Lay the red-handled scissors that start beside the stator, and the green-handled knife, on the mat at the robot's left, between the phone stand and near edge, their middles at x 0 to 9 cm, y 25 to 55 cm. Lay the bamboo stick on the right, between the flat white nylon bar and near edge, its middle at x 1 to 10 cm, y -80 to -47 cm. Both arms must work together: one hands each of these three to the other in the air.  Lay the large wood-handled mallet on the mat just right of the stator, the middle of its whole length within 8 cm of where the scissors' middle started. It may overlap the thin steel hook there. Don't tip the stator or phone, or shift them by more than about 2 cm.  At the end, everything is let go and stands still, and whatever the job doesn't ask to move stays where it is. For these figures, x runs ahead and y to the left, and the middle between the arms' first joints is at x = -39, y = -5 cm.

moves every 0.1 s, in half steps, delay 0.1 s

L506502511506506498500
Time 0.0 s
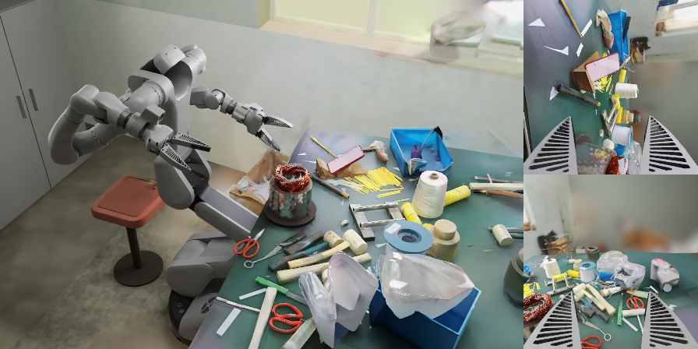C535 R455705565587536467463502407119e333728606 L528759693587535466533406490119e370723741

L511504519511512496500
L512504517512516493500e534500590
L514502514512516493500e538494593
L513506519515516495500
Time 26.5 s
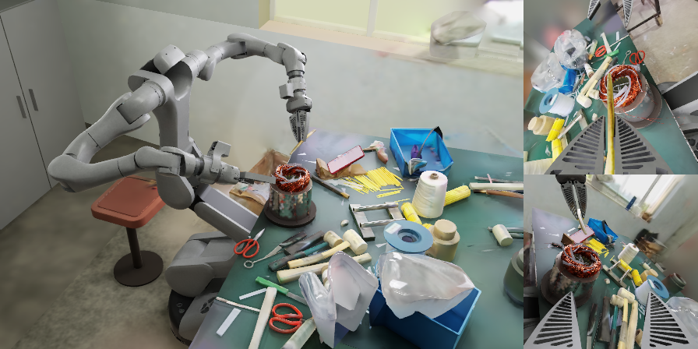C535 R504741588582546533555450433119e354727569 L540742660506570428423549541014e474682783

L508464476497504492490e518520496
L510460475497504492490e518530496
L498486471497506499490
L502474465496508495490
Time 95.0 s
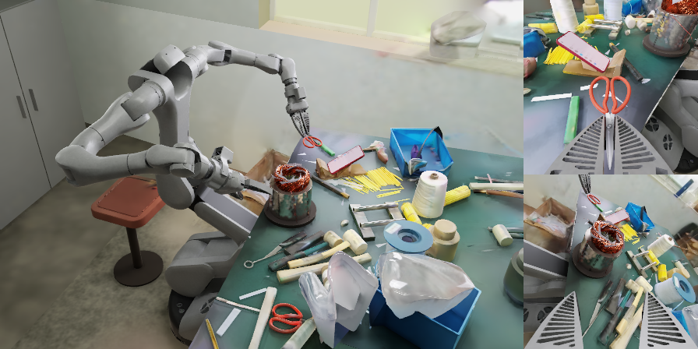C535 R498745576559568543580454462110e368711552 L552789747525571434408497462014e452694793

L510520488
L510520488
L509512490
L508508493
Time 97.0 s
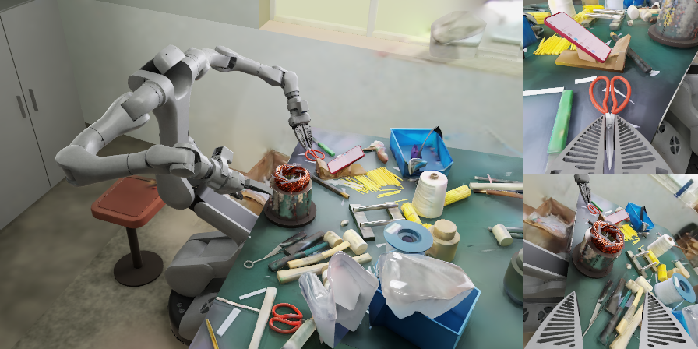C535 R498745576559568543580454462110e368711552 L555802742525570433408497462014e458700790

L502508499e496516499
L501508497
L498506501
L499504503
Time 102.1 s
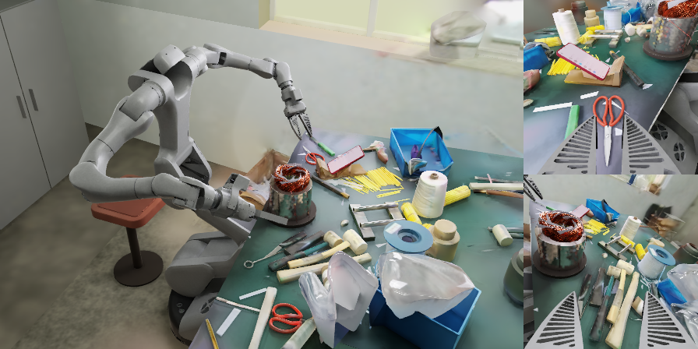C535 R515758556573557537560471425110e378728556 L552787743532565431408505462043e445697794

R585536470526524501500e575548509
R595536481527520503500e586542507
R599536498523516505500e594534507
R605528513519514506500e600524507
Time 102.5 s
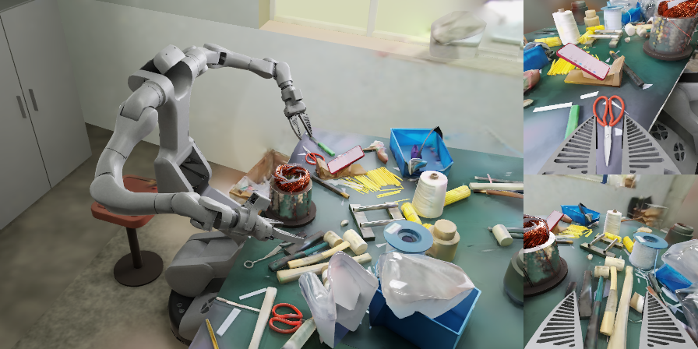C535 R532770554575554537550489414110e394736558 L552787743532565431408505462043e445697794

R606526528518510508500e605514507
R605522537514506510500e608504506
R601516544509504512500e608492506
R595508545503502514500e604484505
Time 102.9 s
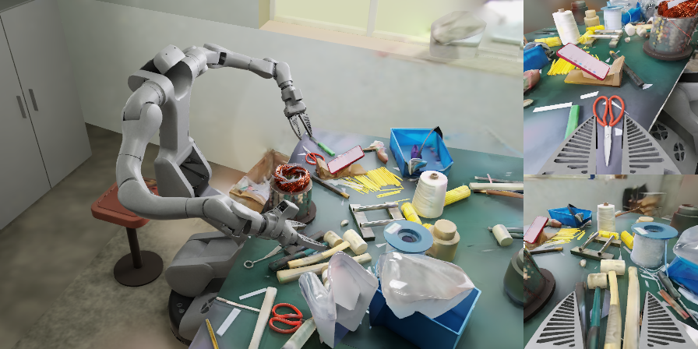C535 R550781564571558539547503412110e413738560 L552787743532565431408505462043e445697794

R585502542498502513500e598474505
R578496534495500510500e589468504
R566494529493500511500e580464505
R557490518489500510500e572462506
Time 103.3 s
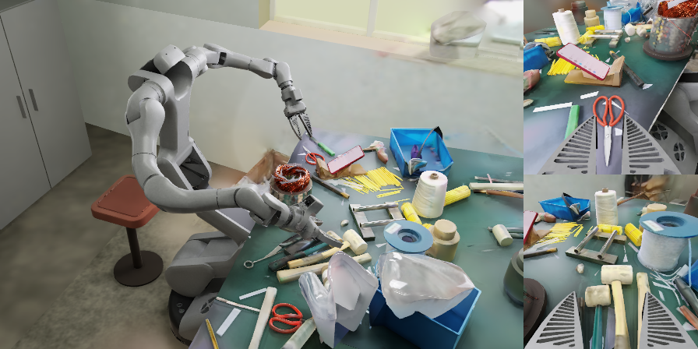C535 R564784572564566538546506412110e431734561 L552787743532565431408505462043e445697794

R546488511488500509500e563462505
R539488501488500507500e550466503
R529488498489500506500e541470502
R521488494491502505500e530476502
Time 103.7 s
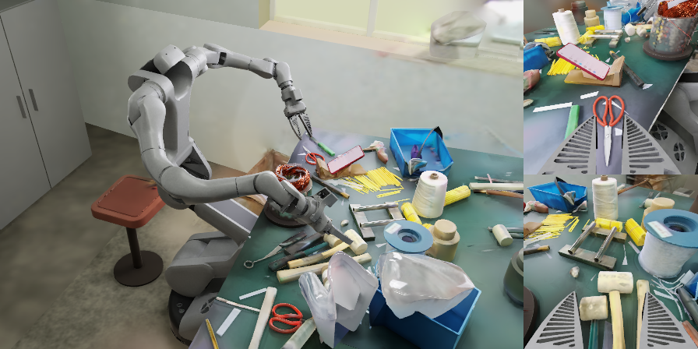C535 R571784575560573533547502412110e441728562 L552787743532565431408505462043e445697794

R512492493494502502500e517486500
R505496496e506494500
hold
hold
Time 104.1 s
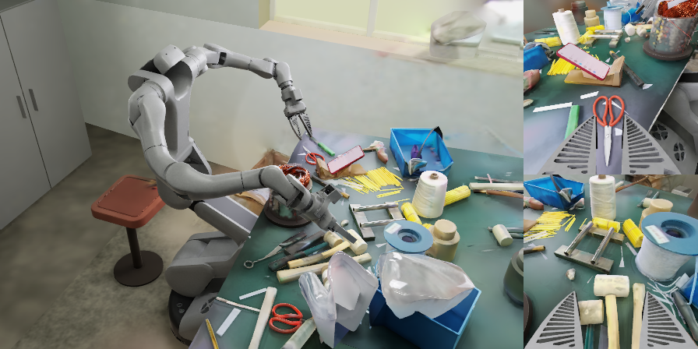C535 R573782574559574531547500412110e444726562 L552787743532565431408505462043e445697794

R499504498
hold
hold
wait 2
R503512501496500508466
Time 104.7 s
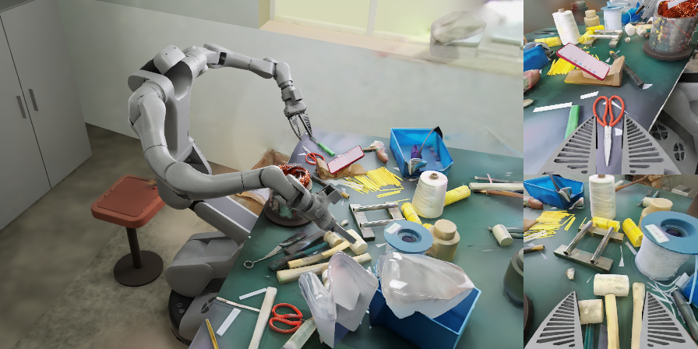C535 R573783574559574531546500411110e445725563 L552787743532565431408505462043e445697794

R508524504492498513466
R513518506492498513485
R513502506495500508500
R510504505496498508467
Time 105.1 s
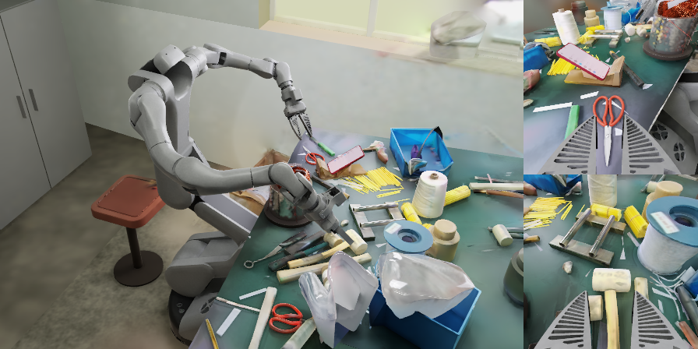C535 R574787575552581527547500412076e452722566 L552787743532565431408505462043e445697794

R508514504495498510466
R512512504495498508485
R511508507495498508500
R508508505495498508500
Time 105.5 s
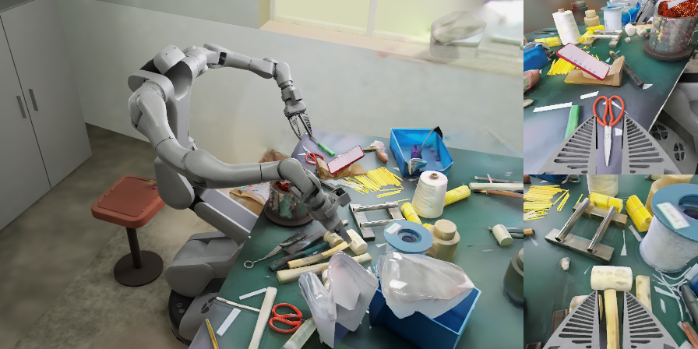C535 R575792575545586525548500412041e457719570 L552787743532565431408505462043e445697794

R508506505
R506506504
R503510501
R500512500
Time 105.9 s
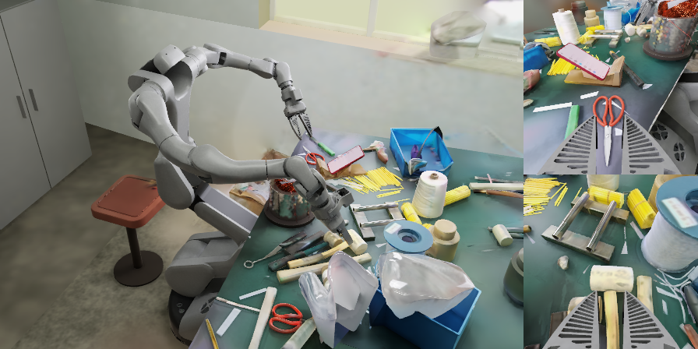C535 R576792575544587524548500412041e461717572 L552787743532565431408505462043e445697794

R500514500
R500514500
R498514501
R498516501
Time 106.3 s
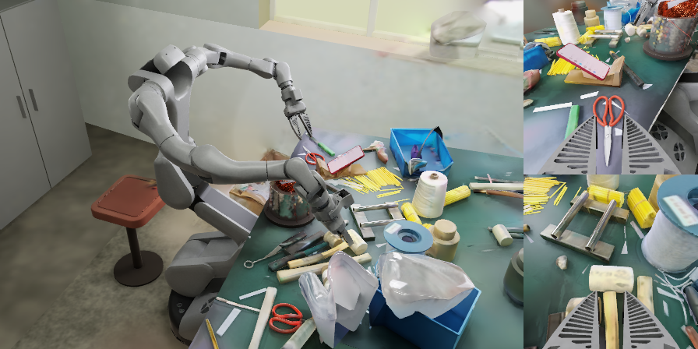C535 R576794575544587524548500412041e461718573 L552787743532565431408505462043e445697794

R496518499
R495516498
R493516498
R492518496
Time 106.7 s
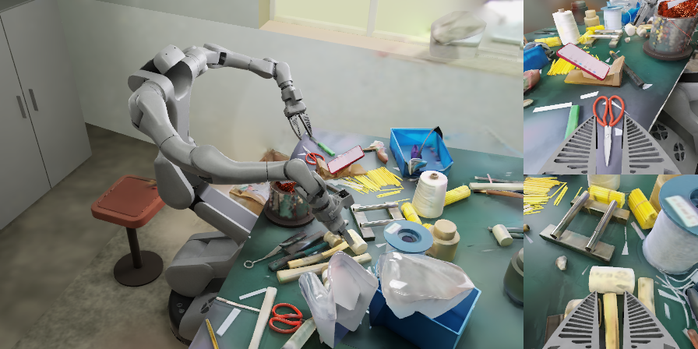C535 R577794576544586524549499413041e461718574 L552787743532565431408505462043e445697794

R492522496
R492522495
R490524495
R489524493
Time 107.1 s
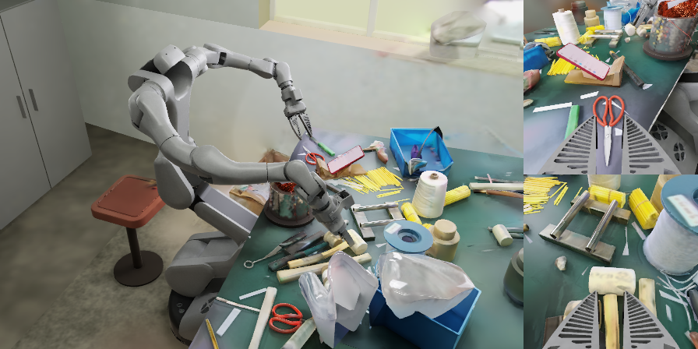C535 R577795576545586525549499413041e461719574 L552787743532565431408505462043e445697794

R489522493
R488520491
R488520491
R487520492
R487520492499502504460
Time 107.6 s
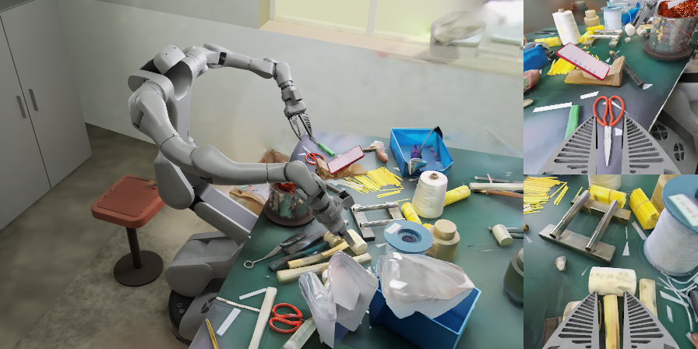C535 R578796577545586525549499413041e461719574 L552787743532565431408505462043e445697794

R487520492499502504460
R489516493499502503478
R488518490497502503493
R500500500500500500500
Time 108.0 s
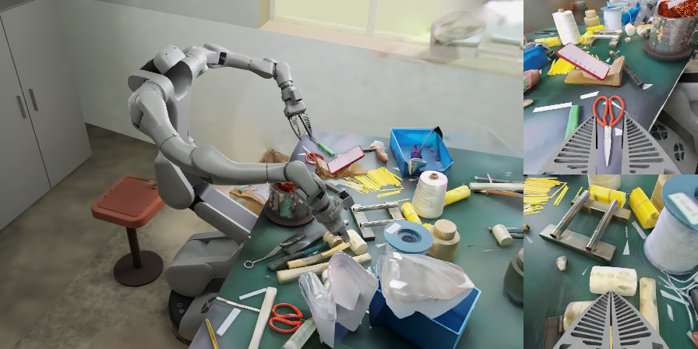C535 R577796576544586525548500413000e461719574 L552787743532565431408505462043e445697794

R500500500
hold
hold
hold
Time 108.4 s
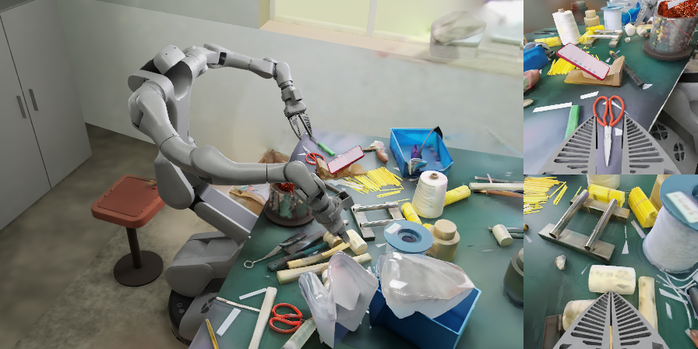C535 R577796576545586525548500413000e460719573 L552787743532565431408505462043e445697794

hold
R492494496498500501518
R485486493498500501518
R481480488500500500514
R483478487
R481478488
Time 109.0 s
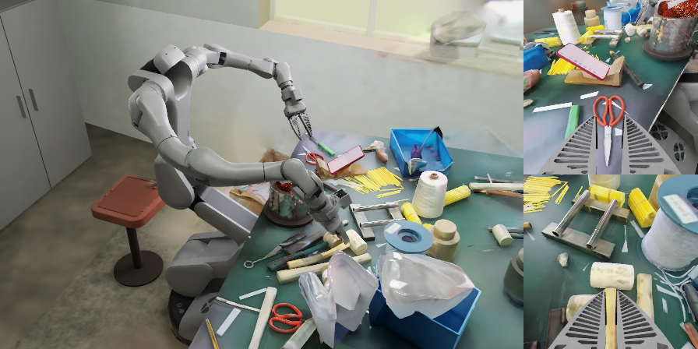C535 R574792574544586524549499413017e458718570 L552787743532565431408505462043e445697794

R481478490501498502500
R487486494
R490492491500500500538
R486496490500500500538
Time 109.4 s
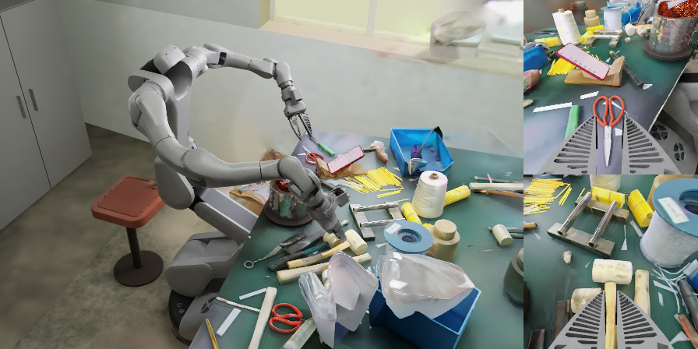C535 R571789572544586525550500413035e455718566 L552787743532565431408505462043e445697794

R484498491500498500520
R485496493
R487496494
R490496495
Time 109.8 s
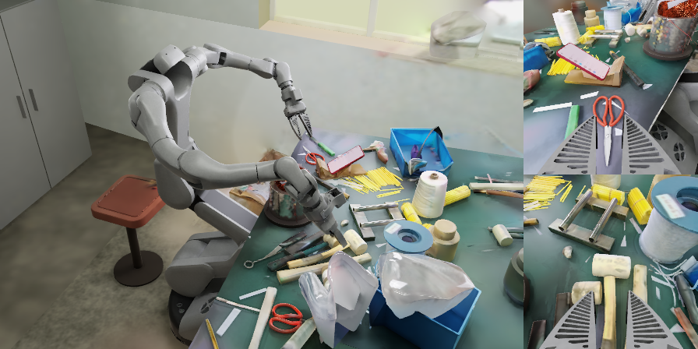C535 R568789570544587524550499414054e453718564 L552787743532565431408505462043e445697794

R490498497
R490498497
R490498497501500502500
R492496496
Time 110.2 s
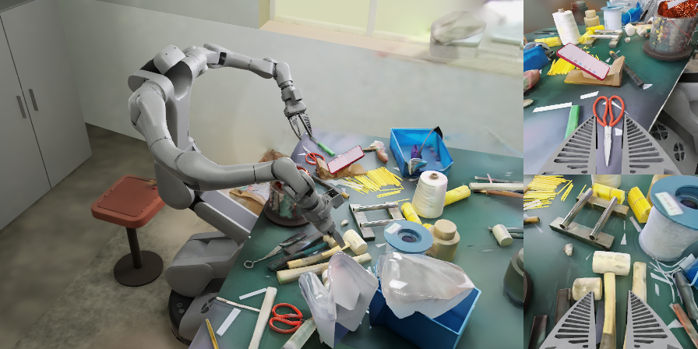C535 R566789569543587525550500414054e451718563 L552787743532565431408505462043e445697794

R492496496
R492496496
R492498496
R490500497
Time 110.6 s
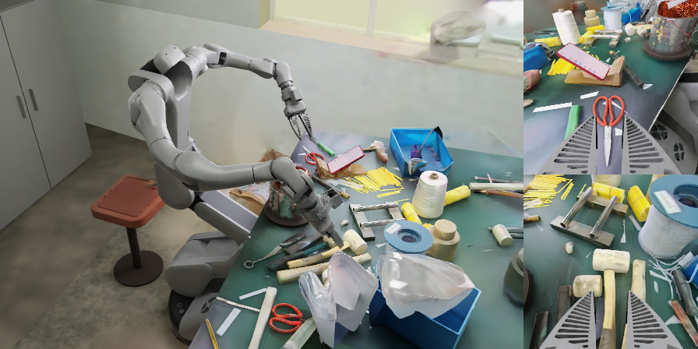C535 R565789568543587524550499414054e450718562 L552787743532565431408505462043e445697794

R491498499500498500500
R493496498
R492498496
R492498496
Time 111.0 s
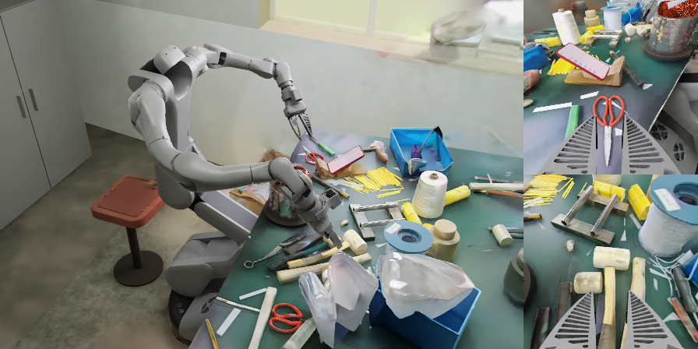C535 R563789567543587524551499414054e449718561 L552787743532565431408505462043e445697794

R496498499
hold
R499496504
R501496504
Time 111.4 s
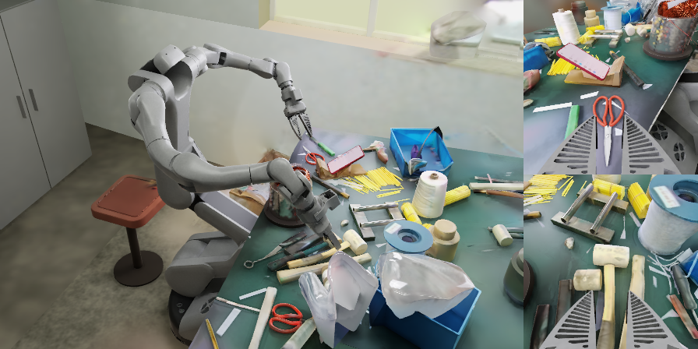C535 R563789567543587524551499414054e448718560 L552787743532565431408505462043e445697794

hold
hold
hold
R500508500501500502487
R500518500501500502487
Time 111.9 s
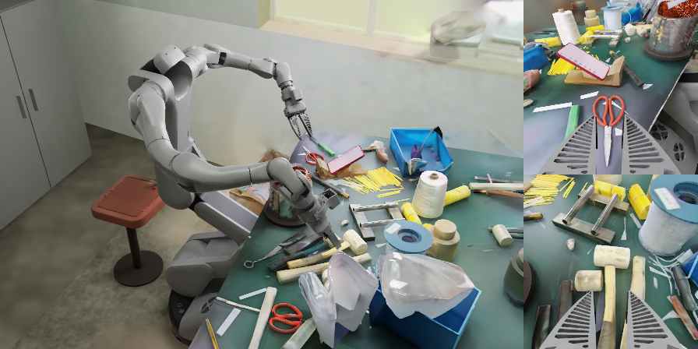C535 R563789567542587525551500414048e448718560 L552787743532565431408505462043e445697794

R500522500500500500494
R497524499
R499518498
R502514499
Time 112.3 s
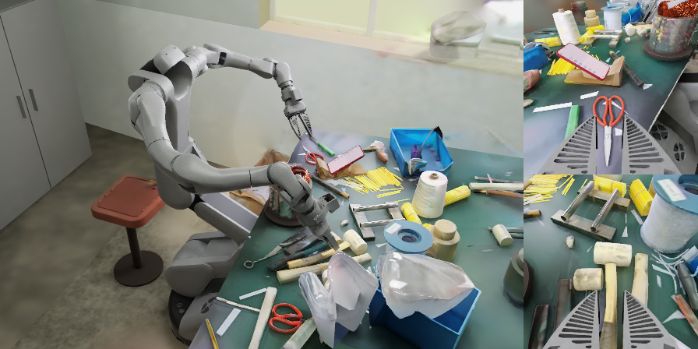C535 R563792567542587526551501414041e448720561 L552787743532565431408505462043e445697794

R502514499
R499516498
R499514498
R499514498
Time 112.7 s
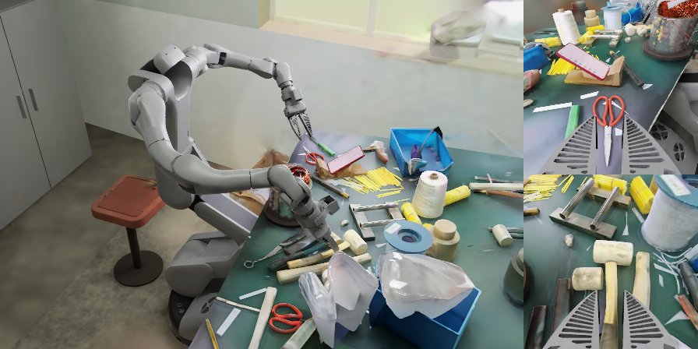C535 R563795568542587526551501414041e448721562 L552787743532565431408505462043e445697794

R501512497
R501512497
R501512496
R499512496
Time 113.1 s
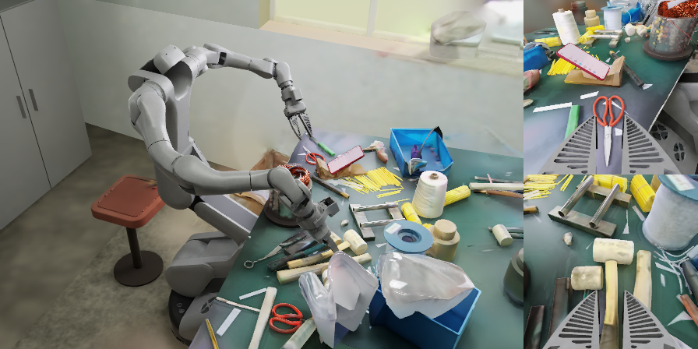C535 R563796568542587526551501414041e448721562 L552787743532565431408505462043e445697794

R501510496
R501510497
R499510498
R499512496
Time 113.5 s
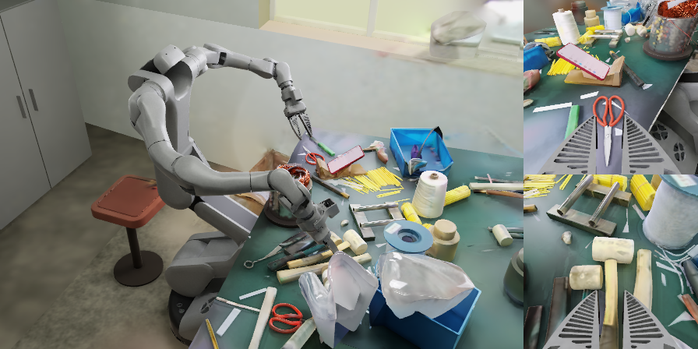C535 R563798568542587526551501414041e448722563 L552787743532565431408505462043e445697794

R499512496
R499514498
R499514498
R501510496
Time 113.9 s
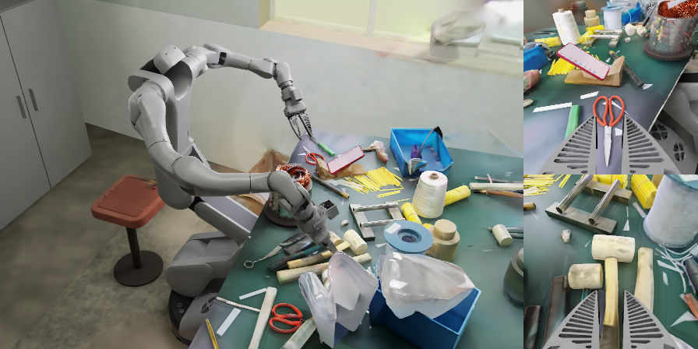C535 R563799568542587526551501414041e448722563 L552787743532565431408505462043e445697794

R501506496
R499504496
R499504496
R499504496498502501460
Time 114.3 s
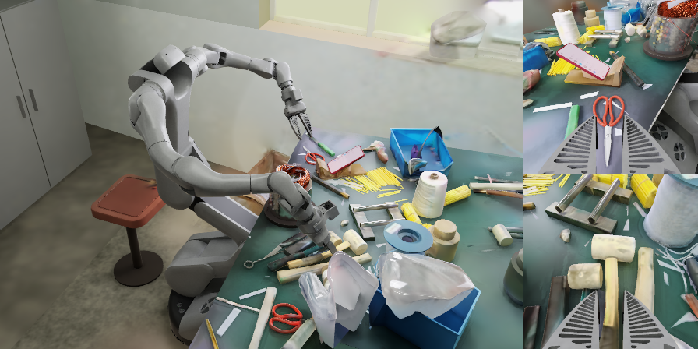C535 R563799568543587526551501414041e448723563 L552787743532565431408505462043e445697794

R499504496498502501460
R499504496500502500468
R499504496500502500468
R499504496498500501468
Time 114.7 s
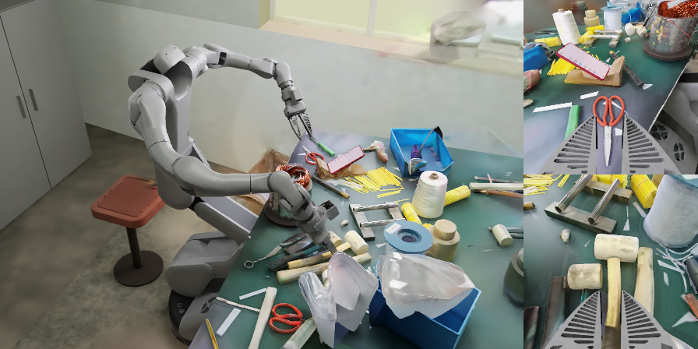C535 R563800568543587526551501414032e448723563 L552787743532565431408505462043e445697794

R499502496
R499502496
R499504496
R499504496
R499504496
R499504496
R499504496
R499502496
R499502496
R499504496
R499504496
R499504496
R499502496
R499502496500500500514
R499504496500500500510
R499502496500500500509
hold
